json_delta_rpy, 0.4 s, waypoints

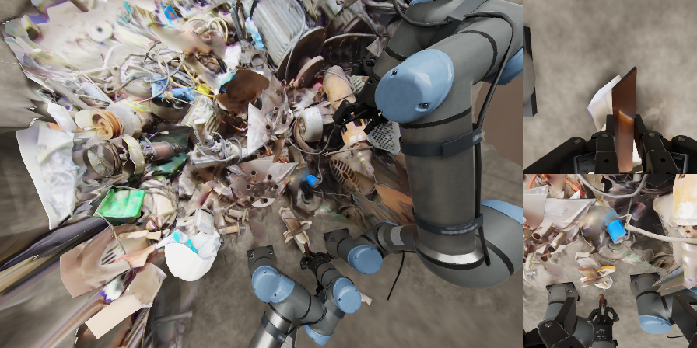R 490 -115 437, -45 6 -89, -14 -99 0, 88. L 29 -6 116, 1 0 -100, -5 100 0, 20. Camera 385 222 913, 7 -10 -99, -18 -98 9

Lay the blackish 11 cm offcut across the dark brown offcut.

{"right": {"position": {"x": -0.1, "y": 0.1, "z": -0.1}}, "left": {"position": {"x": 40.4, "y": 23.3, "z": 1.9}, "rotation": {"roll": 0.2, "pitch": 0.4, "yaw": 10.1}, "grip": 0.00}}
